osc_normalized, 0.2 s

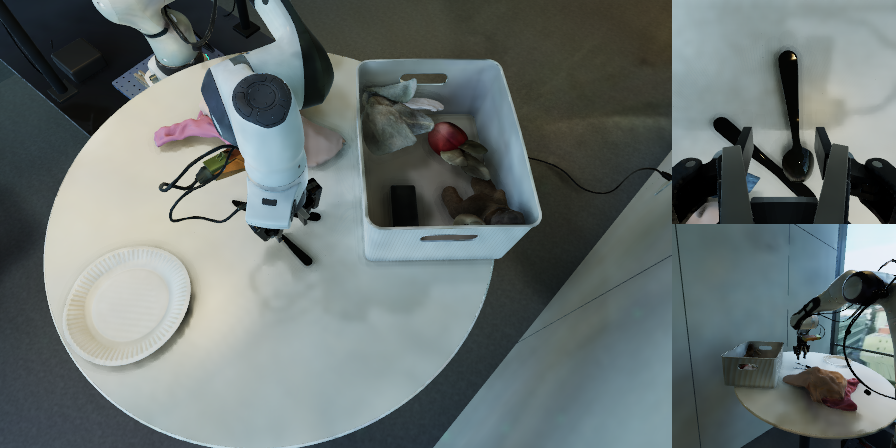R 601 -188 58, -1 2 -100, -18 -98 -1, 54. Camera 904 -405 778, -30 35 -89, 75 67 1

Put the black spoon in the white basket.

[-0.006, -0.013, -0.037, 0.000, 0.000, 0.024, -0.23]
